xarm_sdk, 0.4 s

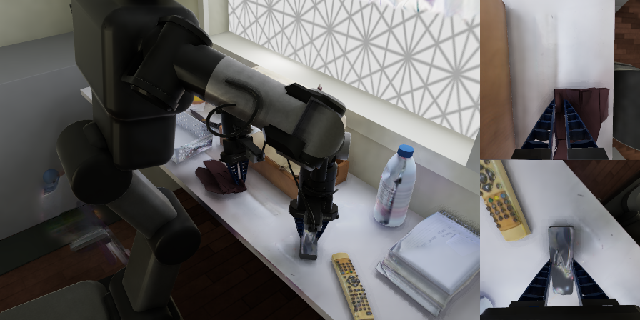R 303 -297 22, -7 -9 -99, -80 61 0, 35. L 256 -1 20, -8 -33 -94, -98 -14 13, 16. Camera -269 -942 863, 40 71 -58, 87 -49 0
right.set_servo_cartesian([303.3, -296.6, 21.6, -180.0, -6.2, -127.3])
right.set_gripper_position(293)
left.set_servo_cartesian([256.1, -1.1, 20.0, 172.1, -18.2, -79.7])
left.set_gripper_position(132)

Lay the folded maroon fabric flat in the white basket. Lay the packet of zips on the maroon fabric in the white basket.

right.set_servo_cartesian([303.2, -296.6, 21.6, -180.0, -6.1, -127.3])
right.set_gripper_position(0)
left.set_servo_cartesian([244.0, 10.7, 66.5, 172.1, -20.5, -79.7])
left.set_gripper_position(0)
